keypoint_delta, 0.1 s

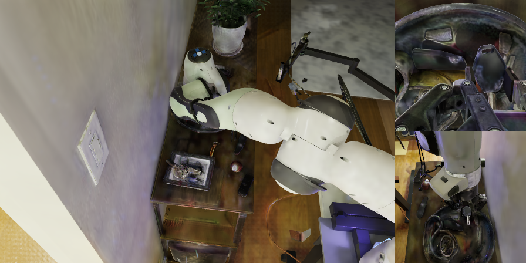R -9 944 869, -4 97 25, -96 -11 25, 35. Camera 1046, 0 78 63, 100 0 0

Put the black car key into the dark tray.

R502516545465490530532497511
